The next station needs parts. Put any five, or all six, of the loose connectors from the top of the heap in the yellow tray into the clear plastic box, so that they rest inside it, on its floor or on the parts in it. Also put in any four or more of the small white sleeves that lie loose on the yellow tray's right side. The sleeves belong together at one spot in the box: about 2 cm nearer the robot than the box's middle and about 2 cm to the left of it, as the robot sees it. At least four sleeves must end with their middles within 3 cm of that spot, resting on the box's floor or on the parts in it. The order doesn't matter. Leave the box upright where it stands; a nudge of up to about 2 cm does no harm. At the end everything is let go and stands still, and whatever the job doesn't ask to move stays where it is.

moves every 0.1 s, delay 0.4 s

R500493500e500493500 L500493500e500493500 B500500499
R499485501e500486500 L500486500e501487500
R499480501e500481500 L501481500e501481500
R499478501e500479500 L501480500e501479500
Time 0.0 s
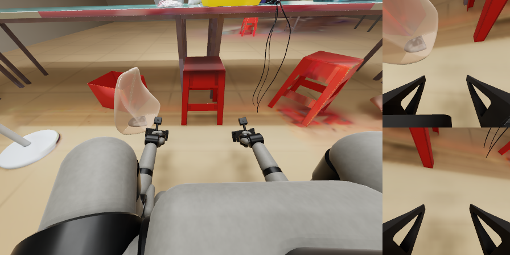C547 R576659385511567574598480503089e569604268 L437654386485564576597522501089e451604268

R499477501e500478500 L501479500e501478500
R499477501e500478500 L501479499e501478500
R499477501e500478500 L500479499e501478500
R499478500e500478500 L500478500e501478500
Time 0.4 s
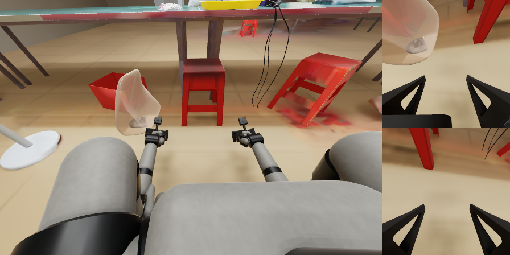C547 R578657380512567574598480502089e571602264 L439652382485564576598522500089e453602264

R500478500e500478500 L501478500e501478500
R500478500e500478500 L501479500e501478500
R499478500e500478500 L501478500e501479500
R499478500e500479500 L501479500e501479500
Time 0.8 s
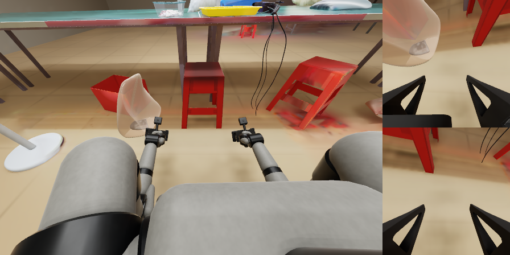C546 R581658385511566574598480503089e574604268 L442653385485564576597522501089e456603267

R500478500e500478500 L500479499e501479500
R500478500e500478500 L500479499e501478500
R499478500e500478500 L501479500e501478500
R499478500e500478500 L501478500e501478500
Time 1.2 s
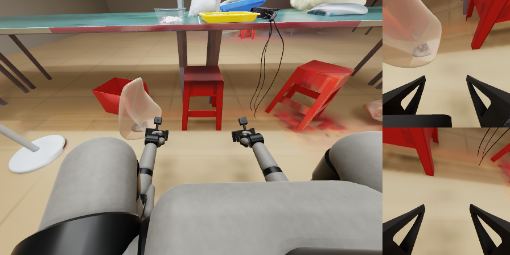C546 R579656386510566574598480504089e574602269 L440652384484564575597522502089e456601267

R500478500e500479500 L500478500e501479500
R500478500e499478500 L500479500e501478500
R499478500e499478500 L501479500e501478500
R499478500e500478500 L501478500e501478500
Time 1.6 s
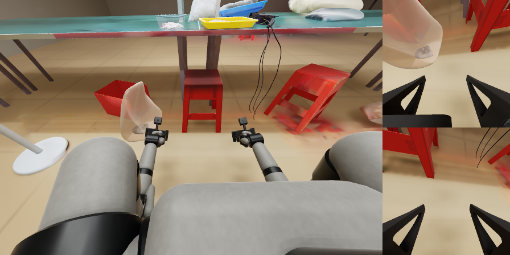C546 R581655388510566574598480504089e576600271 L442650387484564575597522502089e458600269

R499478500e500479500 L501479499e500479500
R499478500e499479500 L501479499e500479500
R499478500e499478500 L500478500e501478500
R499479500e500478500 L500478500e501478500
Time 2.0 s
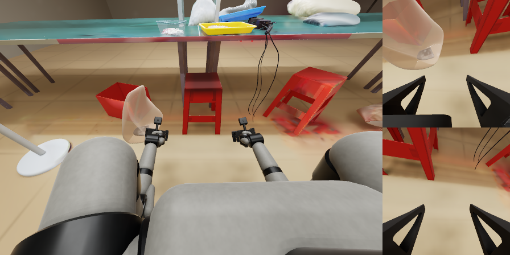C547 R580658383511567574598480503089e574604266 L441654383484564576597522501089e455603265

R499478500e500478500 L501479500e501478500
R499478500e500479500 L501479500e501479500
R499478500e500478500 L501479500e501479500
R499478500e500478500 L501479499e501478500
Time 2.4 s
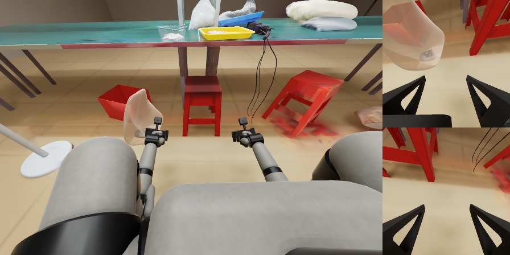C546 R579655390510567574598480504089e573601273 L440651388484564575597522502089e455600271

R500478500e499478500 L501478499e501478500
R500478500e499478500 L501478500e501478500
R499478500e499479500 L501479500e501479500
R499478500e500479500 L501479500e501479500
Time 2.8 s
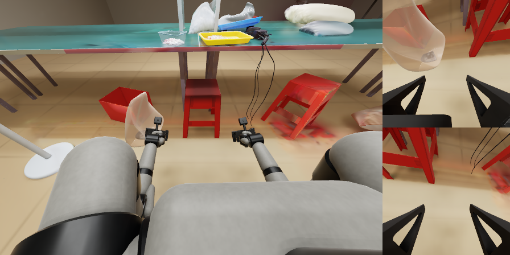C546 R580657386511567574598480504089e574602269 L441652385484564576597522502089e456602267

R499479500e500478500 L500479500e501479500
R499478500e499478500 L500478499e500478500
R499478500e499478500 L501479499e500478500
R498478500e500478500 L501479500e501478500
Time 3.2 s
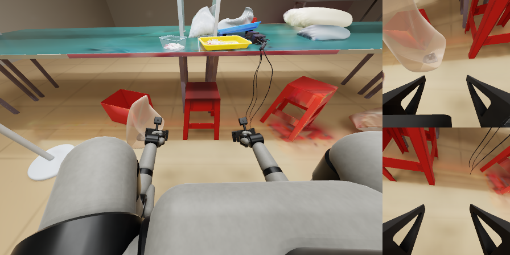C547 R582658383511567574598480504089e576603267 L443653383484564576597522502089e458603265

R499478500e500479500 L500478500e501479500
R499478500e499479500 L501479499e501479500
R499478500e499478500 L501479499e501478500
R499479500e499478500 L501478500e501478500
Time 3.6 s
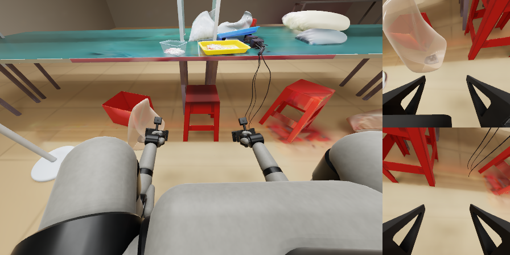C546 R581656383511567574598480503089e574601266 L442651383484564576597522501089e456601266

R499478500e500478500 L501478500e501478500
R499478500e500479500 L501478500e501479500
R499478500e500479500 L501479500e501479500
R499478500e499478500 L501478500e500478500
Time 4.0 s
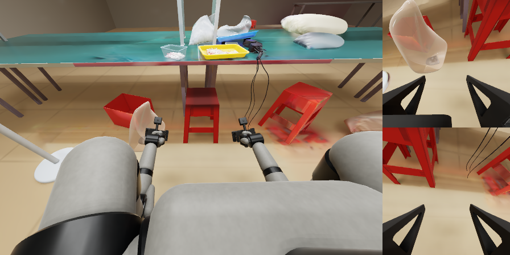C546 R583662385511567574598480504089e577608268 L444658384484564575597522502089e459607266

R499478500e499478500 L501478500e500478500
R499478500e499478500 L500478500e501478500
R499479500e500478500 L500479500e501478500
R499479500e500478500 L501479499e500478500
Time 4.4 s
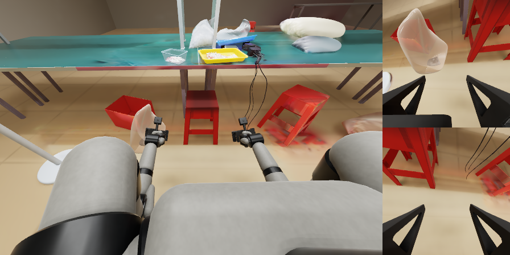C547 R578658382511567574598480504089e572603265 L439653381484564576597522502089e453602263

R499478500e499479500 L500479499e500478500
R499478500e499479500 L500479500e501479500
R499478500e500479500 L501479500e501479500
R499479500e500478500 L501479499e501478500
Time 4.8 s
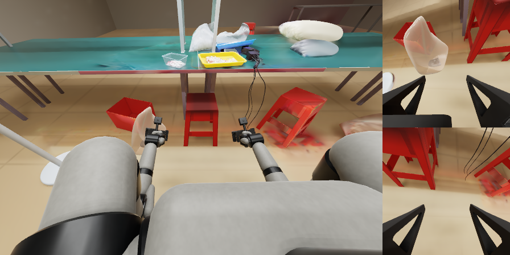C547 R581657385511567574598480503089e574603268 L442653385484564576597522501089e456602267

R498478500e499478500 L501479499e500478500
R499477500e499478500 L501478500e500478500
R499478500e499479500 L500478500e501478500
R499479500e500478500 L500479500e501479500
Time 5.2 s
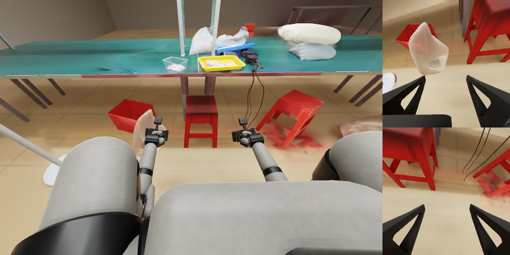C546 R580657384511567574598480503089e573603267 L441653384485564576597522501089e455602266

R499479500e500478500 L500479500e500478500
R499484500e499484500 L501485500e500484500
R499491500e499491500 L501492499e501491500
R499497500e499497500 L500497499e501497500
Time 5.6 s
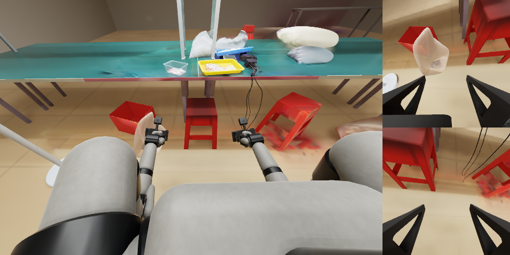C546 R577659388510567574598480505089e572604271 L438654386483564575597522503089e453604269

R499498500e499498500 Le501498500
R498498500e499498500 Le501498500
R499498500e500498500 Le501498500
hold
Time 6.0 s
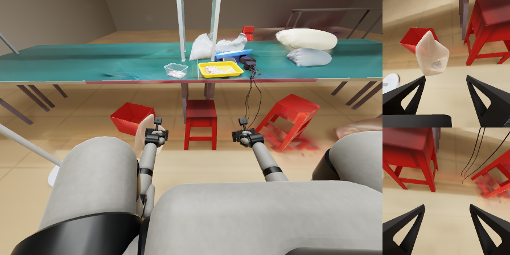C547 R580659383511567574598480503089e573604266 L441654384485563576597522501089e455604266

hold
hold
hold
R500495499499498499460 L499494499
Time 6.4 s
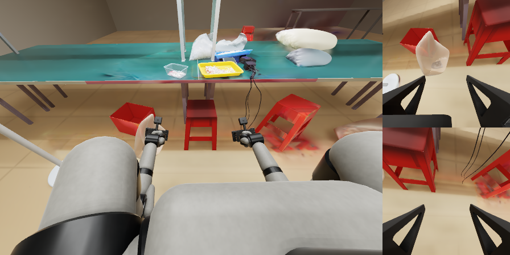C547 R580658384511566574598480503089e573604266 L441654384485563576597522501089e455604266

R500490499498495498460 L497489498
R500480497495489496460 L493477495500502498500
R500473496493485495468 L488471491499502498500
R503459497492481493484 L484461489498502498500
R504454495490477491500 L486456488498503497500
R505451494488474490500 L484451488499504497500
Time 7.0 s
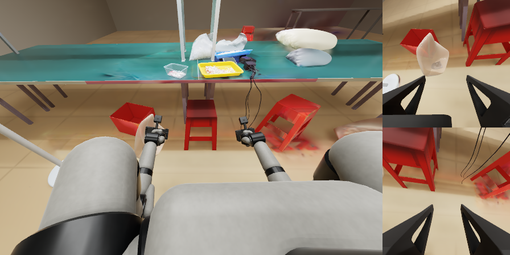C547 R580656382510568572597478508047e577603266 L441650384486563576598521500089e454604265

R508450494487473489500 L484453487498504497500
R508449494486471488500 L485454487498505497500
R509448494486470487500 L486453488498505497500
R510446496487469486500 L485451488498505497500
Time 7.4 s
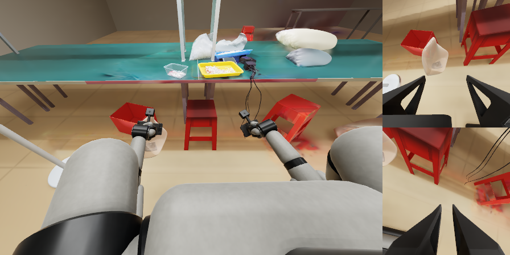C547 R580642380497577563588472539021e593592268 L436633380491565575599517497089e447602262

R512444498488469486500 L486448490499505496500
R512445497488471487500 L485448490499504497500
R511445496488472488500 L486449490499504497500
R508447496489474489500 L487449490499504497500
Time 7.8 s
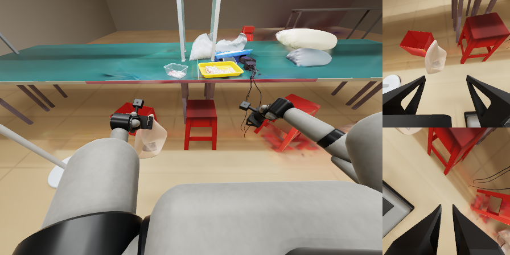C547 R580624375486590540558474577021e609566275 L430616374500569573599510491089e438597260

R508449495489477489500 L486449490499504498500
R506457495491480491500 L488454491499504498500
R504465496492483493500 L489460492499503499500
R501476498495488495500 L492473494
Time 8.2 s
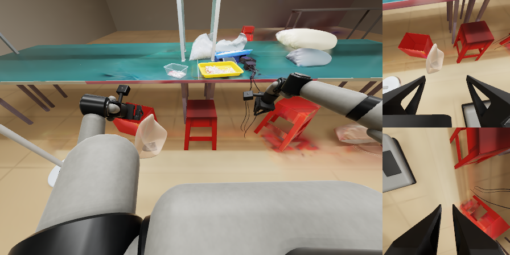C547 R582604373489598517517485597021e612544279 L424596369508570571599504485089e429589262

R501484499497493497500e494479504 L493482496500501499500
R501492500498496498500e495483502 L497492498e492489498
R501493502 L497497500e494492498
R499496503 L496498501
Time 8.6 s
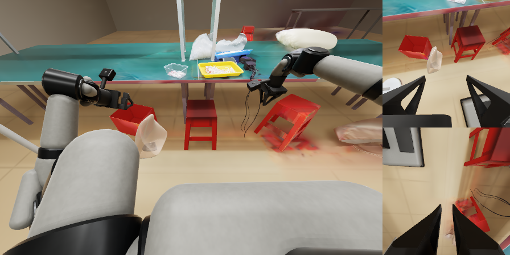C547 R585588370498600503489497599021e611534281 L420579365513570570598501480089e421579264

R499498501 L496499501
R499498501 L497498501
R500498501 L497498501
R500498501 L497498501
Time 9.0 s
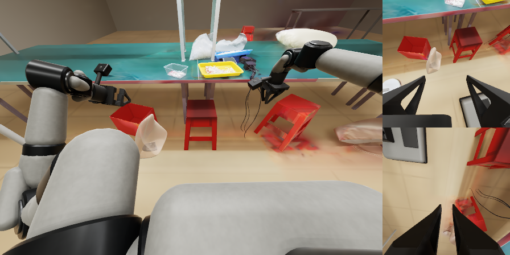C547 R585586369501600499485501599021e610530281 L420576364516570569598499479089e419576264

R500498501 L498499500
hold
hold
hold
hold
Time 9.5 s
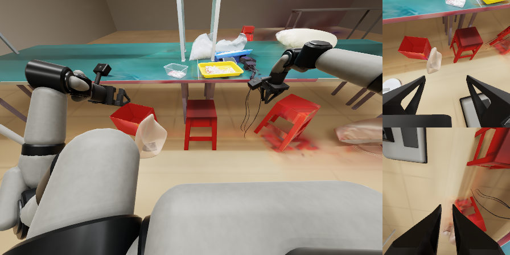C547 R585586369501600500484501599021e610530282 L419576365515570569598500479089e418576264

B505501500
B510502500
B514503500
B518504500
B519505500
B519505500
B519505500
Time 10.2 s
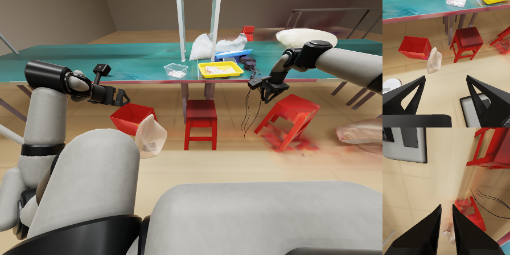C547 R585586370501600500484500599021e610530282 L419576365515570570598500479089e418576264

B519505500
B519505500
B519505500
B519505500
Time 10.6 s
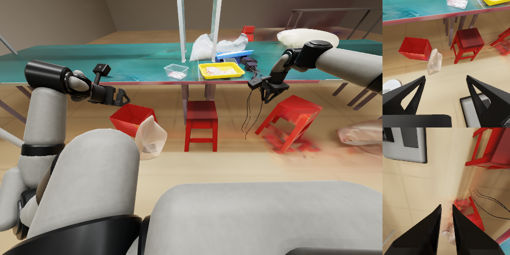C547 R585585372501600500484500599021e610528284 L419574367515570570598500479089e419574266

B519505500
B519505500
B519505500
B519505500
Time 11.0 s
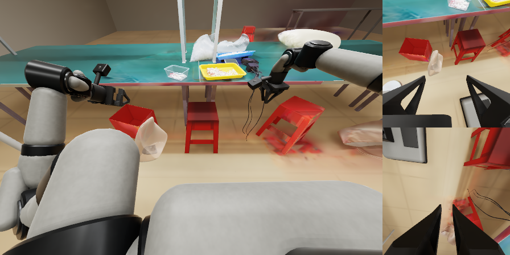C547 R586583373501600500483500598021e612527285 L420573366514570570598500481089e421573264

B518505500
B518505500
B518505500
B519505500
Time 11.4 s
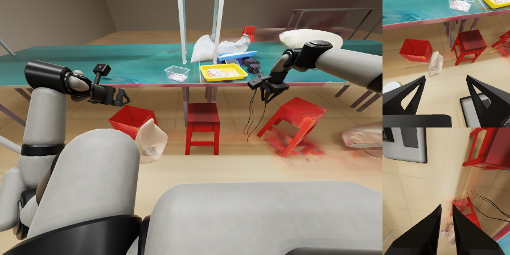C546 R585584373501600500483500599021e611528286 L419574366514570570598500481089e420573265

B519505500
B519505500
B519505500
B519505500
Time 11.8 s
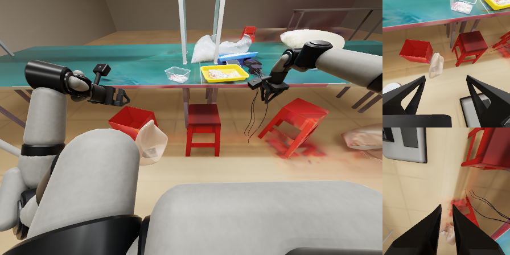C546 R587585372501600500484500599021e611529284 L421575368515570569598500479089e420575267

B519505500
B519505500
B519505500
B519505500
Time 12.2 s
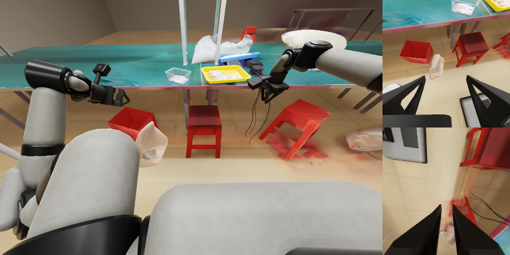C546 R589587374501600500483500599021e615531286 L423577367514570570598500481089e424577266

B519504500
B519504500
B519505500
B519505500
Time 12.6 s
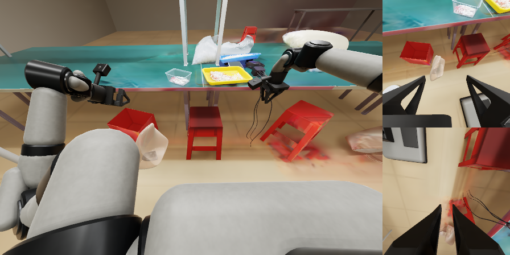C546 R586584370501600500483500599021e611528282 L420574364514570570598500480089e420574262

B519505500
B519505500
B519505500
B519505500
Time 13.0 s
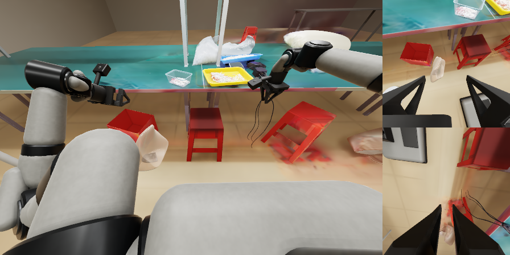C546 R587588372501600500484500599021e612532284 L421578367515570570598500479089e421578265

B518505500
B518505500
B518505500
B519505500
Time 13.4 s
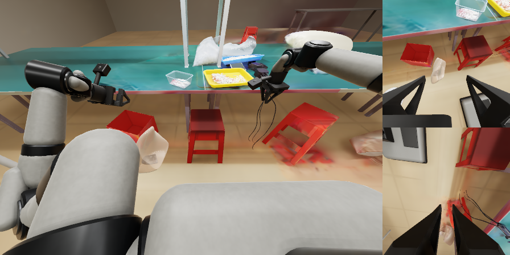C546 R586585371501600500484500599021e611529283 L420574365514570570598500480089e420574264

B519505500
B519505500
B519505500
B519505500
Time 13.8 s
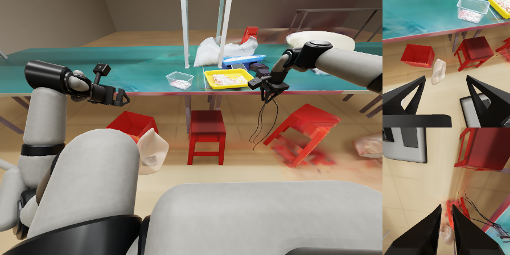C546 R585583370501600500483500599021e611527283 L419573364514570570598500480089e420573262

B519505500
B519505500
B519504500
B519504500
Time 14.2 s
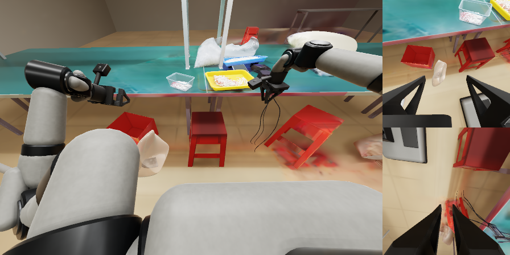C546 R588586369501600500485500599021e611530280 L422576366516570569598500478089e420576265

B519504500
B519505500
B519505500
B519505500
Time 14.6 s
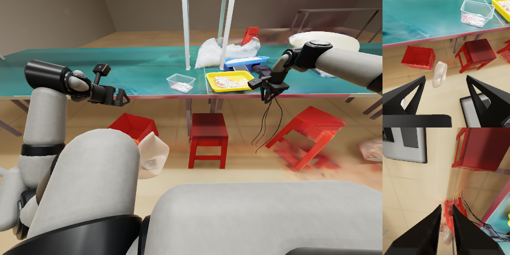C547 R585584372501600500482500598021e611528285 L419574364514570570598500481089e420573263

B519505500
B519505500
B519505500
B518505500
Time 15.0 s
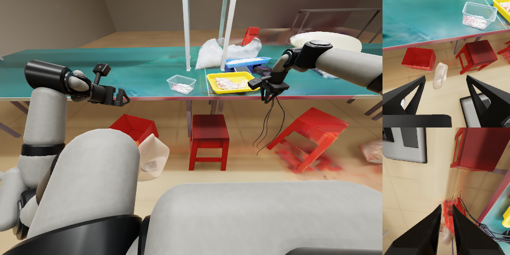C545 R587584372501600500486500599021e610528283 L421574370516570569597500478089e418574268

B518505500
B518505500
B519505500
B519505500
